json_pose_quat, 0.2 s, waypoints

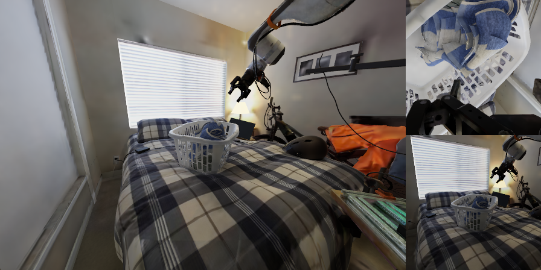R 547 -486 445, 57 13 -81, 51 72 48, 85. Camera 470 332 415, 30 -92 -24, -95 -31 0
{"arm": {"position": [0.547, -0.486, 0.445], "rotation": [0.257, 0.333, 0.891, 0.172], "gripper": 0.085}}

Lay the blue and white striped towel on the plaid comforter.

{"arm": {"position": [0.574, -0.531, 0.418], "rotation": [0.211, 0.274, 0.937, 0.042]}}
